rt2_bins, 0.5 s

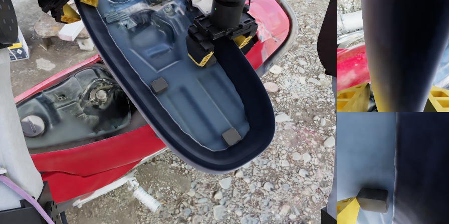R 379 -56 736, 8 1 -100, 55 -84 3, 78. L 493 248 762, 41 -49 -77, 17 -78 60, 45. Camera -118 36 1125, 64 1 -76, 4 -100 1

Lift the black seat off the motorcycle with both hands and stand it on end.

0 128 128 128 128 129 128 82 128 128 128 128 128 128 252
